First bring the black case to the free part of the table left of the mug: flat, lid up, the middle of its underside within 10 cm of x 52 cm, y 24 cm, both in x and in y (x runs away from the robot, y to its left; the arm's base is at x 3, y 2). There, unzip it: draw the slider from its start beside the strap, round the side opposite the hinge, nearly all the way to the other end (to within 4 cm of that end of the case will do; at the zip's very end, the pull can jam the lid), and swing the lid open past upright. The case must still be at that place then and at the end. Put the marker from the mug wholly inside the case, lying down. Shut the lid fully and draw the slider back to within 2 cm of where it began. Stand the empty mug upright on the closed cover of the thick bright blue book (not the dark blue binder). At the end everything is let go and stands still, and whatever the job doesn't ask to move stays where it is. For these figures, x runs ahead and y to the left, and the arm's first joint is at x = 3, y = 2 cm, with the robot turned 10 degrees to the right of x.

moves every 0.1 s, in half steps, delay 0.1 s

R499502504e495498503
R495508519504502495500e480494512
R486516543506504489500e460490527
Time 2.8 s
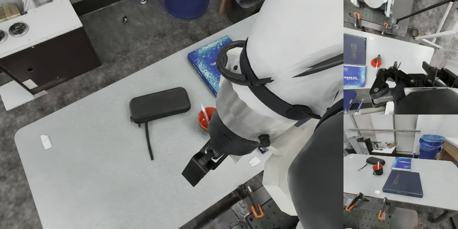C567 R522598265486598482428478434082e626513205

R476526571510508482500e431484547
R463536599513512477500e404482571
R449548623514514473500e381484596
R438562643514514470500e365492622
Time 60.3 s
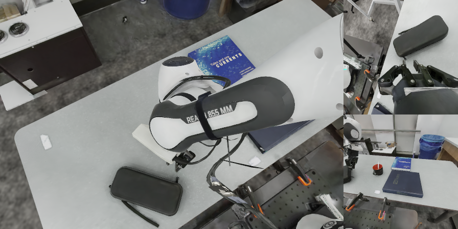C567 R507666274496588452423528558029e586528264

R532520502506442553500
R516532490502456542500
R504542480499468530500
R491534480498482519500
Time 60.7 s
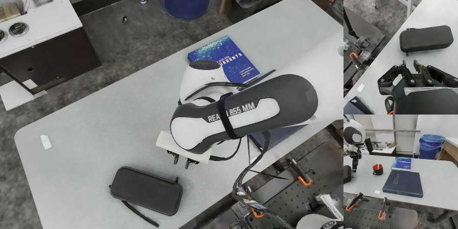C567 R513670276488588454407506536029e592526264

R482524481497490510500
R480512489497494507500
R483504496496498505500
R484502500
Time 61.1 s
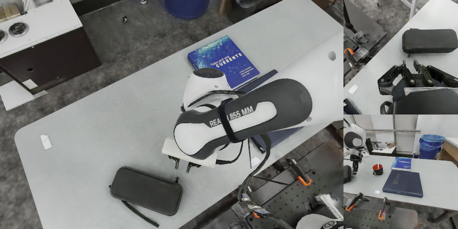C567 R513673273486587453405501530029e592528267

R484500500
R484500500
R486502501
R490502502
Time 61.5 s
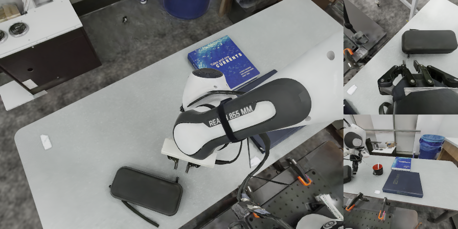C567 R512673273486587453405500530029e592528267

R496502502
hold
hold
hold
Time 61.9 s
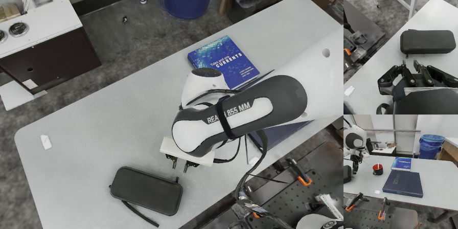C567 R511674273485586452405500530029e592529269

R501496498
R501496498
R503498500
R503498500
R503498500
R503498500
R503498500
R503498500
R503498500
R503498500
R503498500
R503498500
R500514490
R497530482
R493544474
R493556471
R490560474
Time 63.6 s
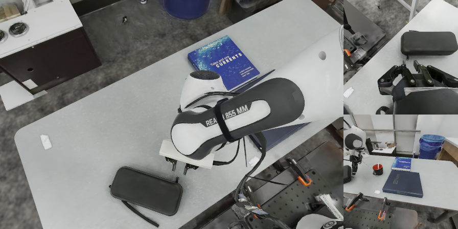C567 R511675271486586451404500529029e591530269

R493552484
R493546489
R493542492
R494540495
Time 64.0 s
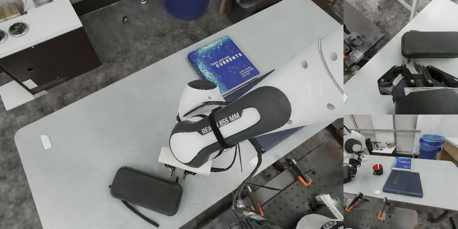C567 R510680268485585450404501529029e589533272

R492540494
R494534495
R494534495
R494536495
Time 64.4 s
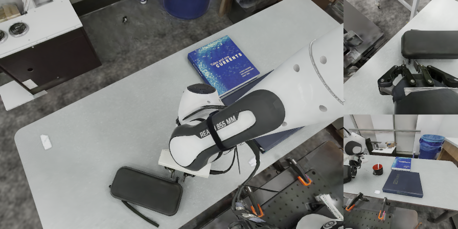C567 R510682266485585450404500529029e588534273

R494532498
R494528498
R494524501
R496522502
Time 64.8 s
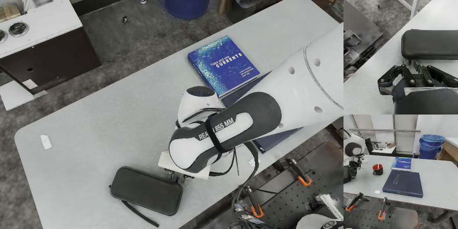C567 R510684265485585450404500529029e587535274

R495522503506504499500
R496518499
R497514497
R500506497
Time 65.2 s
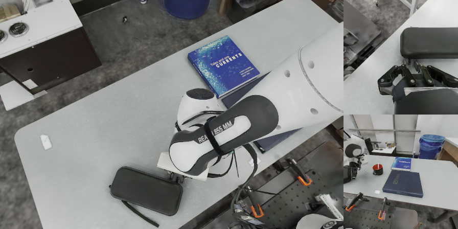C567 R509686266485586452405500530029e586536275

hold
R503498503
R503496503
R503496503
R502496501
R502496501
R502496501
R502496501
R502496501
R502496501
R502496501
R503496500
hold
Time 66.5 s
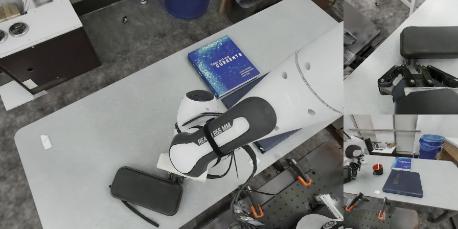C567 R509687266485587453405500530029e586537275

R504498498
R503500497
hold
R501500498498500499471
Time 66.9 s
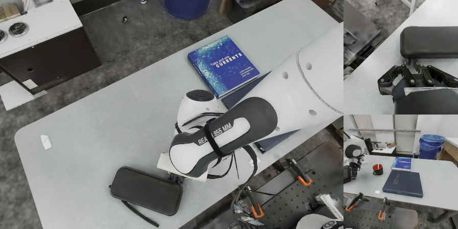C567 R509686266485587453405500530029e586537275

R500500500498500499471
R500500500498500499473
R500500500498500499482
R500500500498500499491
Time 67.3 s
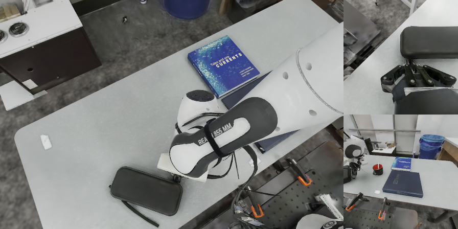C567 R509687266485587453405500530007e586537275

R500500500498500499494
R500500500498500499494
R500500500498500499494
hold
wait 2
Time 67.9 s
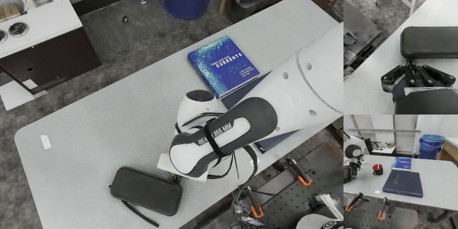C567 R509686266485587452405500530007e586537275

hold
hold
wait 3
R500502503515498497494
R501502506530498491494
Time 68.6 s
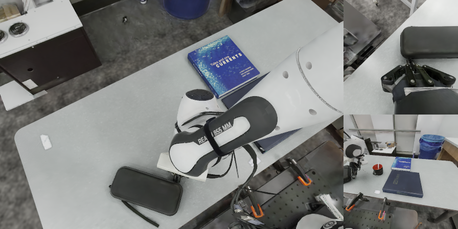C567 R509686266486587452405501530007e585536274

R501502506544500487494
R502500501555500486494
R504498495558500485494
R506500489557500487494
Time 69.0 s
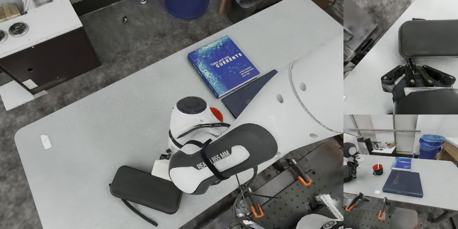C567 R509687269492595469405502530006e580533266

R507502485550500489494
R505506484546500491494
R499510486529500496494
R489514488516500500494
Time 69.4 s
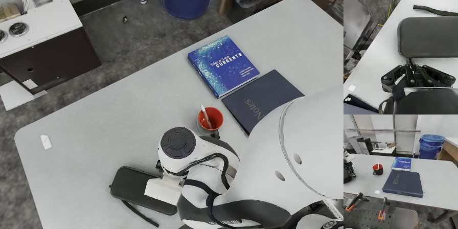C567 R508685269501600496405502530006e572528250

R482516493
R477516500
R468516502
R458516504
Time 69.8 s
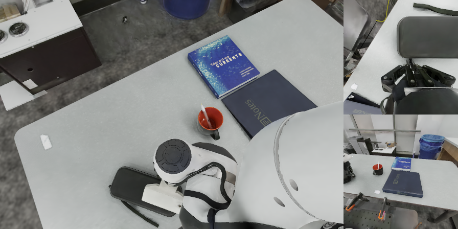C567 R507685269502600500405502531006e570527245

R448516507
R443516510
R437514511
R436514510
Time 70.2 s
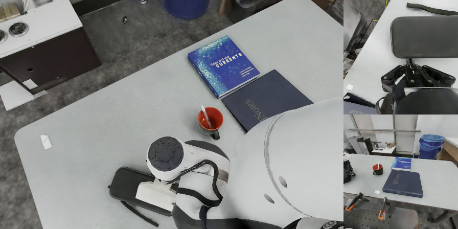C567 R502685271501600501405501531006e568529246

R449514502
R452514499
R456514497
R457512496
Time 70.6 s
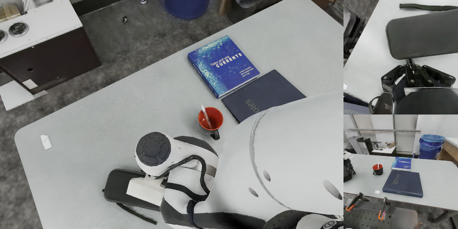C567 R497685273501600501405500531006e566531247

R464512494
R468512492
R469514490
R468512489
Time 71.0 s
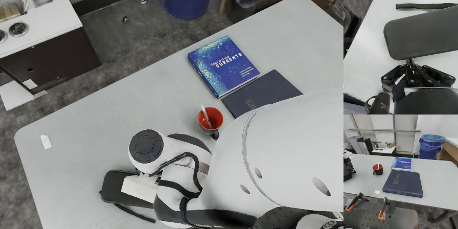C567 R493685275501600502405500531006e564532248

R465512489
R465512489
R469512488
R476514485
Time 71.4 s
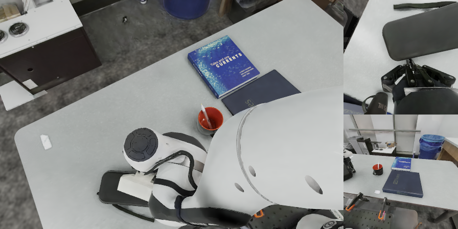C567 R491685276501600502405500531006e563533248

R480514484
R484514482
R484512482
R485512483
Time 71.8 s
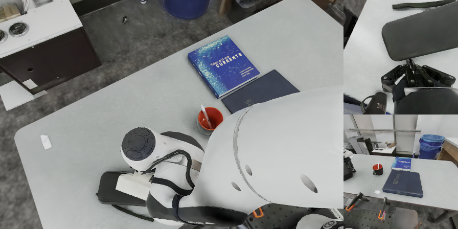C567 R490685276501600502405500531006e563534248

R487512484
R491512485
R496512489
R499510489
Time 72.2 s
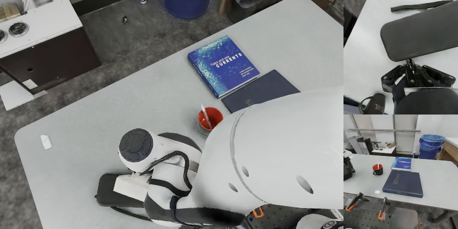C567 R488685275500600502405500530006e562534249

R500510490
R503510490
R503510490
R501506496
R502502501
R508502519497494500494
R512502536497490500494
R518502554497488500494
R524502569497486500494
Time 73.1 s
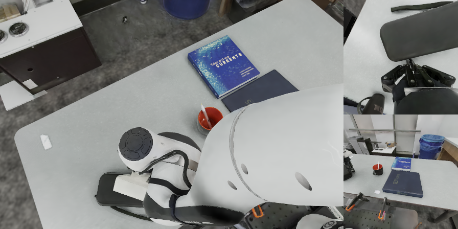C567 R488685276500600501404500529006e562535250

R529500578498486499494
R531500576498484499494
R530498574498484499494
R529498572498484499494
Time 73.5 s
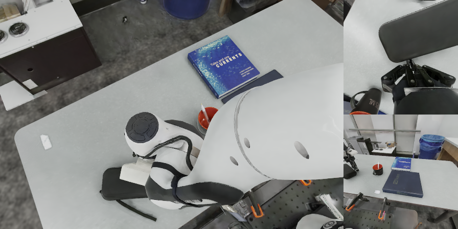C567 R490685284500600500403500524006e564536254

R529498570498484499494
R527498565500484500494
R524498556501486498494
R520498542501488498494
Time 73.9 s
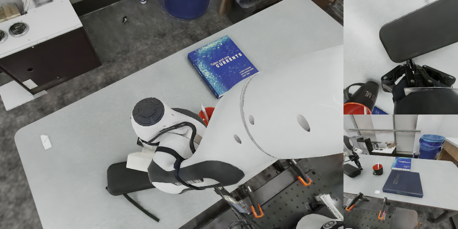C567 R493686292499600500402499518006e565536257

R518496535501490498494
R518496535501490498494
R518496538501490498494
R521496540501490498494
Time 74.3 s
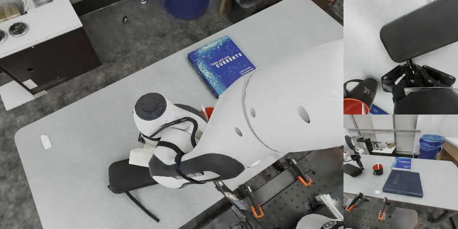C567 R493686295499600500401499516006e566537258

R521496540500490497494
R523496539500490497494
R519496534501492498494
R517496527501492498494
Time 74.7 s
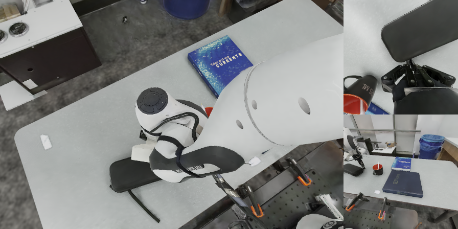C567 R495686298499600499401500514006e567537260

R514496521501494498494
R513496519501494498494
R513496519501494498494
R513496519501494498494
